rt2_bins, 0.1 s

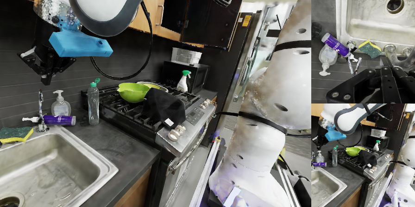R 541 232 311, 45 5 -89, -11 99 0, 0. Camera 99 422 440, 42 -83 -37, -86 -50 15

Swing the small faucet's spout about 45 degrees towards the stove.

0 129 130 127 128 127 129 255
